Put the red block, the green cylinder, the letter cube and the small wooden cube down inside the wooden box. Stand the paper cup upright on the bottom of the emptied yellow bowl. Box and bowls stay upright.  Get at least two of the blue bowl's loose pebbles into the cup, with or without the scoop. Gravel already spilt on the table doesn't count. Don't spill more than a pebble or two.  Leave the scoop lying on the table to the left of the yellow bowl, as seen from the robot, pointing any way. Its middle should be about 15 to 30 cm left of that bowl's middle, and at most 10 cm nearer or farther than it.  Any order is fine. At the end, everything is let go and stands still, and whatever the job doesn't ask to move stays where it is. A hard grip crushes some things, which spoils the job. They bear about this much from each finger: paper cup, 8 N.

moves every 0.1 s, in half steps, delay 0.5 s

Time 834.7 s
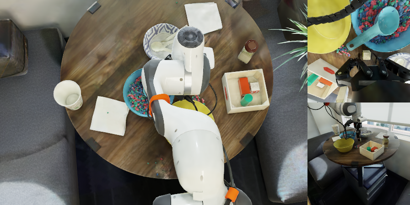C574 R524807358501600500426501568040e526697245

R495454491499500502472
R497418488
R497386483
R514360478497494501490
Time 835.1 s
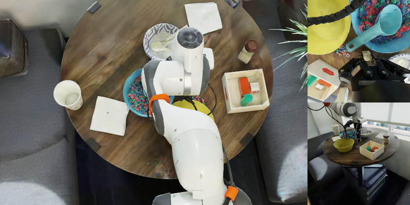C574 R524807358501600500426501568029e526698246

R531348475497488501490
R545384472498454499490
R554424472496420498490
R566466470496396498490
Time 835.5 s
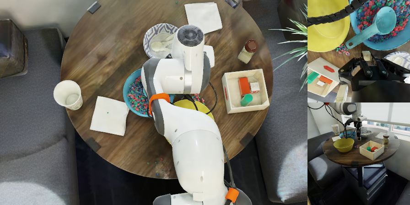C574 R524800359500600501426500568029e526696244

R568492471495386498490
R573502469495380498490
R576502466496378498490
R577500465496376498490
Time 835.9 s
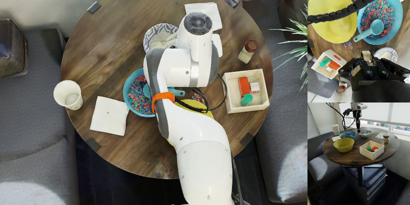C574 R528781358500600502416498554029e528691239

R576498462496376498490
R574496461496376498490
R573494460498376499490
R573494460498376499490
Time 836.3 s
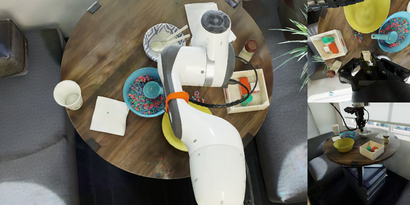C574 R539780356500600501400500498029e533689238

R573494458498376499490
R571494459498376499490
R566494461498376499490
R558504464498390499490
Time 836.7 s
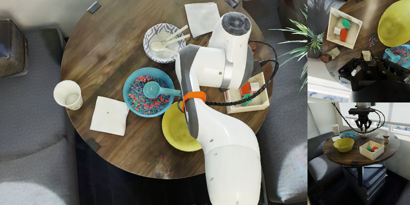C574 R551781354500600501420500440029e538689237

R549514465498402499490
R531528470498436499490
R517540477499462497490
R505532485501482498490
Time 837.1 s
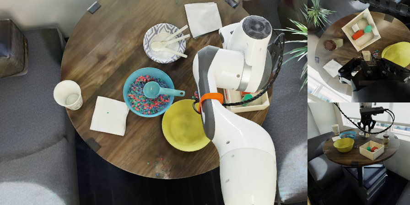C574 R563781352499600501470500405029e543689236

R498524490501490498490
R499512493501492498490
R501504494
R502502495
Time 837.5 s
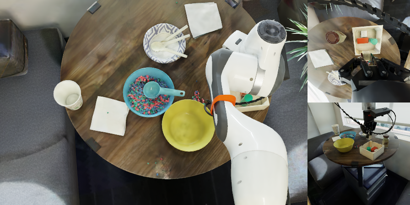C574 R569783349499600499505499400029e545689235

R502502495
R501502494
R501500494
R501498494
